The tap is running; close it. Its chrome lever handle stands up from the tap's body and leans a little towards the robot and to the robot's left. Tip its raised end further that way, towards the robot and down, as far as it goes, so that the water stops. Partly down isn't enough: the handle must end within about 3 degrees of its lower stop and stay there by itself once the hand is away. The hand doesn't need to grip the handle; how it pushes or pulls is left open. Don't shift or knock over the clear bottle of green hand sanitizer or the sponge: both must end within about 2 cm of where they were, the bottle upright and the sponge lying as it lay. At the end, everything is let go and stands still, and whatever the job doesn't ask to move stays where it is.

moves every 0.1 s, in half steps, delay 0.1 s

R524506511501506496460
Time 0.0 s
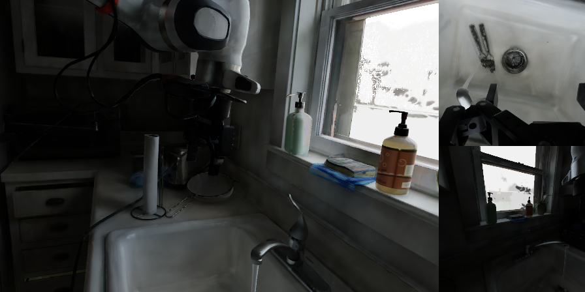C512 R491547397489599497443496582088e413464319

R550510523501512494460
R575516534503518490460
R595520541500522488460
R605520544500522486460
R583514533499518490460
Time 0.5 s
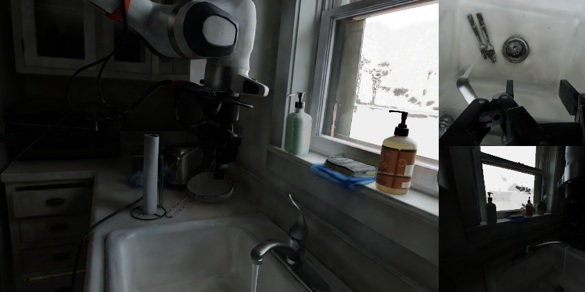C512 R499549402493600500450497586050e416464322

R584512535501518490460
R588510536500518488466
R599510541500522486476
R579508531499516490486
R583512533499518490500
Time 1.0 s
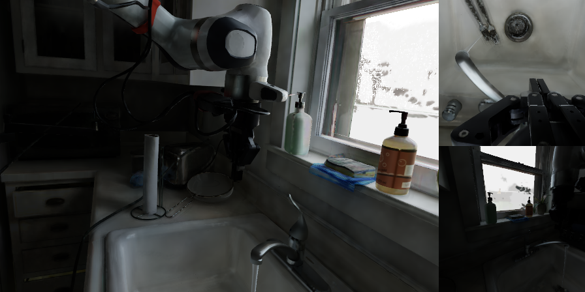C512 R512552408500600501459499591002e425466328

R590514536500518488500
R601514541500522486500
R581510533501516490500
R584512535501518490500
R590512536500518488500
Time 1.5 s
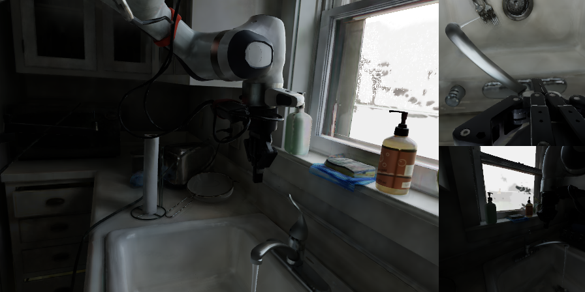C512 R525555414505600502469500595000e434468334

R601514541500522486500
R581512531500516488500
R584514535501518490500
R583512533501518490500
R586510535500518488500
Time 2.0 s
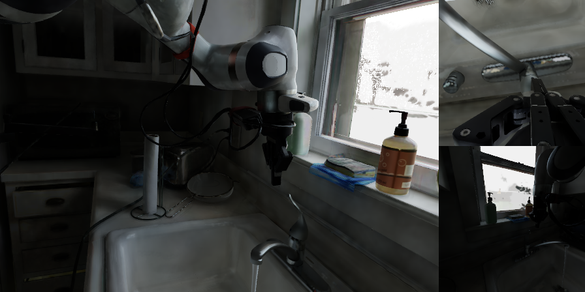C512 R537558420511599502479500598000e442472339

R579510531500516488500
R564508525501512490500
R554506523499510492500
R547502520499510492500
R543500518499508492500
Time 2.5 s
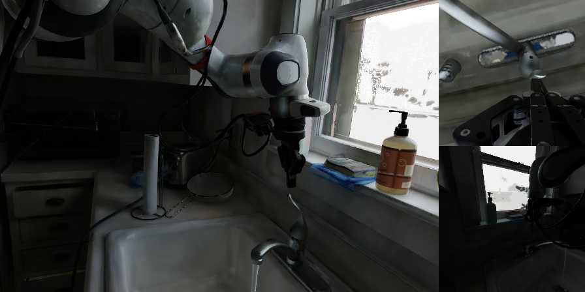C512 R547560424516599502487500599000e448476344

R539502517499508494500
R536502515499506494500
R534502513499506494500
R534502511497506492500
R532502512497506492500
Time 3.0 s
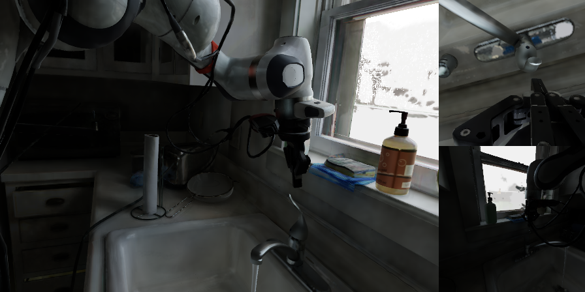C512 R552561426518598502491499600000e451479346

R527500508497504494500
R521500507
R519498503
R516498502
R514498500
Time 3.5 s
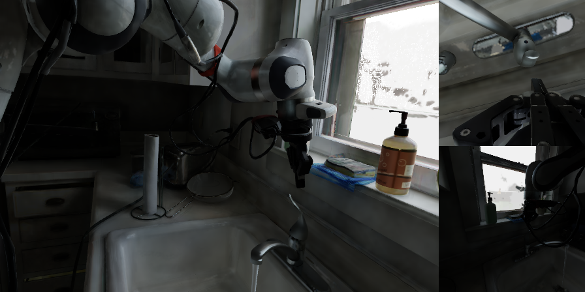C512 R554561427519598502492499600000e452480347

R512498500
R510498501
R506500501
hold
hold
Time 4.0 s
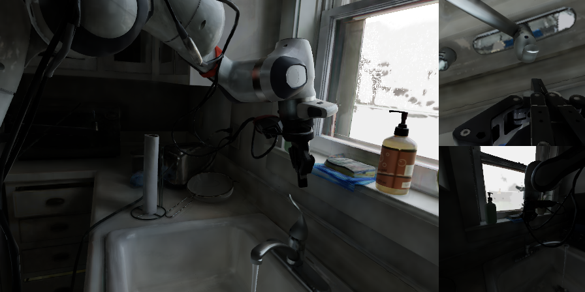C512 R555561428520598501493500600000e453481348

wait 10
R501514496
R505532495
R507548493500502500500
R509560493
R503558495
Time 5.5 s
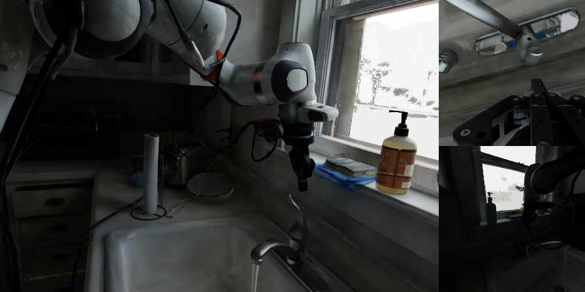C512 R555564427519598500493502600000e454481349

R496552499504502497500
R486536500503502495500
R478524499503502495500
R472516500505500495500
R467510498505500495500
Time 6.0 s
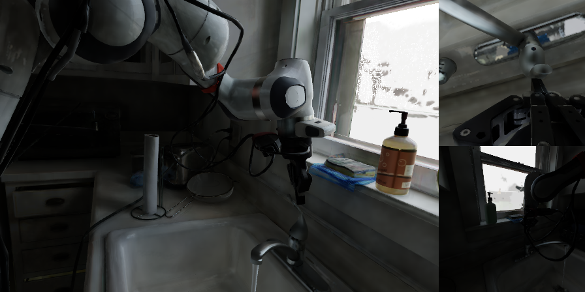C512 R554572426519598499495502600000e454482349

R463510495
R459512494
R465512493
R465514493
R469514492
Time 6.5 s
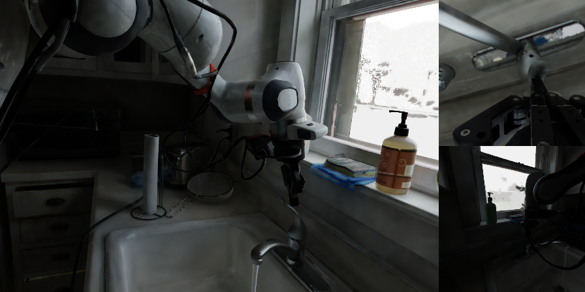C512 R550574426519598500495501600000e452480348

R471514494
R473512494
R475512495
R471514496
R471514496
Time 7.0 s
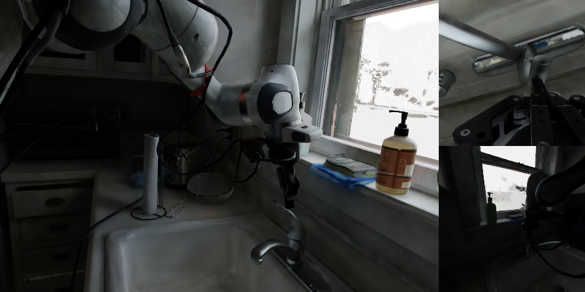C512 R548575426520598500495501600000e451479348

R473516496
R473516496
R473516496
R473516496
R473516496
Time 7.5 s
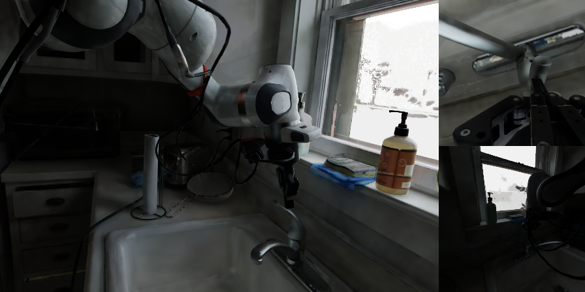C512 R548575426521598500495501600000e450479347

R473516496
R475516495
R477518495
R477518497
R477518497
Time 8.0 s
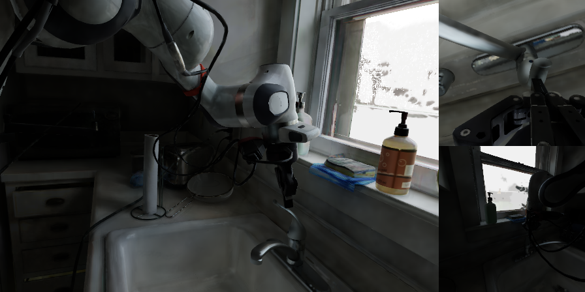C512 R547575426523597502495500600000e449478346

R488490498
R496460499
R484428498499500504540
R474396500499500504540
R460378502501500504540
R450374501501500504540
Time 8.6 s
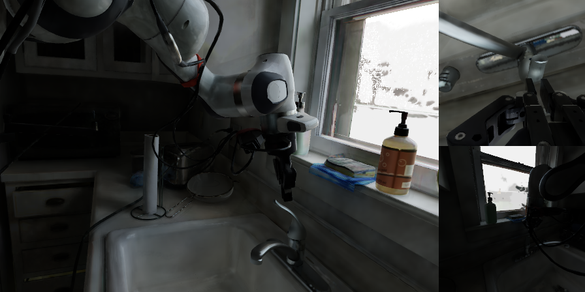C512 R545567425522598500495501600018e446476345

R450394501503500504540
R456416500503500504540
R472450502503500506540
R486476500503500506537
R494492501503500506528
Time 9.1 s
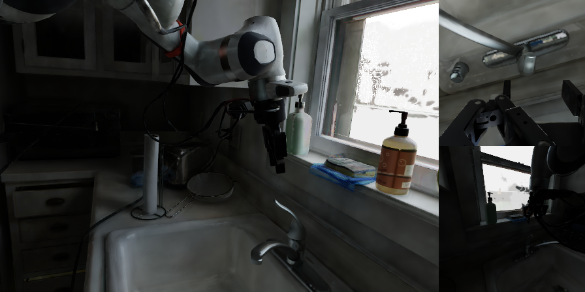C512 R537551425523597499494502600065e439472341

R498498502503500506518
R498496502503500506509
R499496504505500505500
R503494504
R504494501
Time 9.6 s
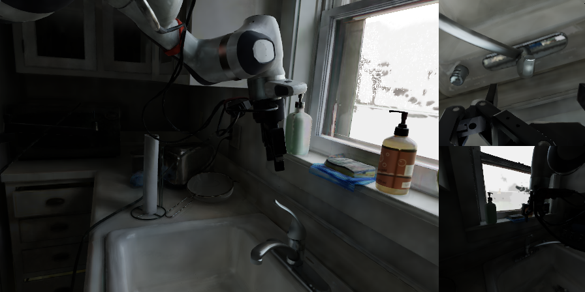C512 R536551425521598500495501600088e439471340

R506494499
R504494501
R502496502
hold
hold
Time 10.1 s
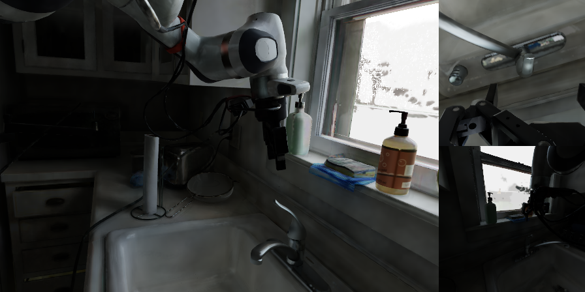C512 R537550425520598501494500600088e439471340

hold
hold
hold
hold
hold
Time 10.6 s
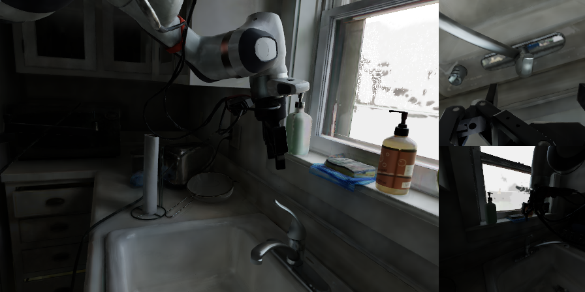C512 R537550425520598501494500600088e439471340

hold
hold
hold
hold
hold
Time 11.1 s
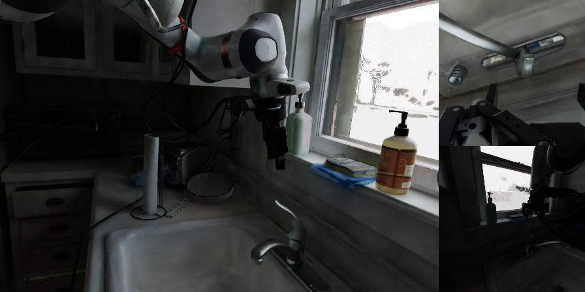C512 R537550425520598501494500600088e439471340

hold
hold
hold
hold
hold
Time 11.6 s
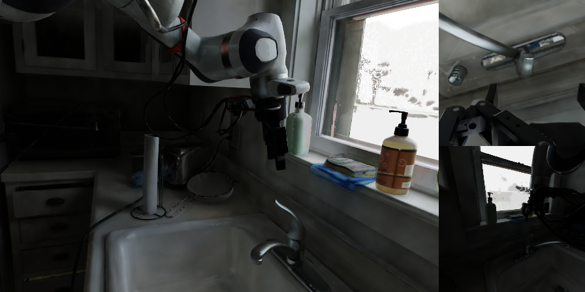C512 R537550425520598501494500600088e439471340

done
